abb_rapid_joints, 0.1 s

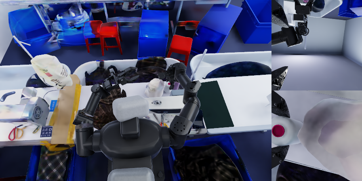R joints -77 -36 93 -44 -1 -4 71, 573 -352 69, -1 3 -100, 98 20 0, 66. L joints -37 21 -28 -77 139 49 8, 534 -71 366, 32 -93 18, 2 19 98, 92. Camera -188 -27 1308, 51 -1 -86, -5 -100 -2
T_ROB_R: MoveAbsJ [-77.1,-35.8,93.0,-43.7,-0.8,-4.0,71.0], vmax, fine, tool0;
T_ROB_R: g_MoveTo 65.8;
T_ROB_L: MoveAbsJ [-36.7,21.4,-28.2,-77.2,139.2,49.4,8.1], vmax, fine, tool0;
T_ROB_L: g_MoveTo 92.4;

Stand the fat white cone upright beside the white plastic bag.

T_ROB_R: MoveAbsJ [-76.9,-35.8,93.1,-43.7,-0.7,-4.1,70.7], vmax, fine, tool0;
T_ROB_R: g_MoveTo 54.6;
T_ROB_L: g_MoveTo 91.9;
